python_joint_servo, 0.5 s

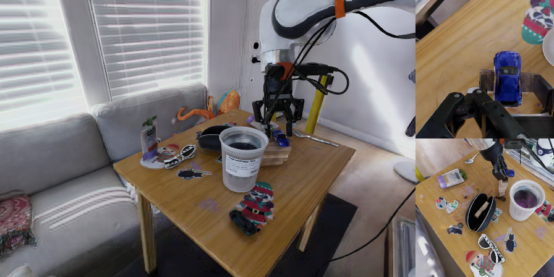R joints 1 0 -7 -109 16 91 41, 480 25 105, -28 30 -91, 75 67 -1, 58. Camera 331 598 418, 48 -71 -51, -82 -57 1
arm.servo_j([0.018, 0.007, -0.115, -1.900, 0.272, 1.584, 0.722])
arm.gripper.move(0.058)

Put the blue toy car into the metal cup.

arm.servo_j([0.016, -0.018, -0.110, -1.934, 0.272, 1.607, 0.726])
arm.gripper.move(0.000)
